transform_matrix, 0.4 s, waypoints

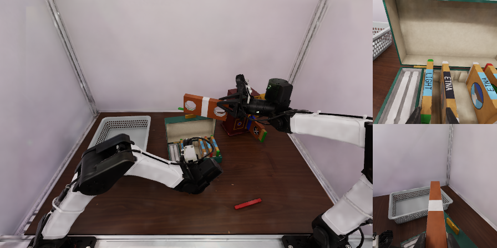R 376 -120 308, 33 94 -5, 95 -33 2, 21. L 323 5 78, 95 16 -25, 18 -98 4, 27. Camera -176 10 659, 77 0 -63, 0 -100 0
right matrix: 0.000 0.945 0.326 0.376 0.048 -0.326 0.944 -0.120 0.999 0.015 -0.046 0.308; gripper: 0.021
left matrix: 0.237 0.181 0.954 0.323 0.086 -0.983 0.165 0.005 0.968 0.043 -0.249 0.078; gripper: 0.027

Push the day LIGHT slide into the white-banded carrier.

right gripper: 0.000
left matrix: 0.266 0.175 0.948 0.331 0.039 -0.984 0.171 0.014 0.963 -0.008 -0.268 0.057
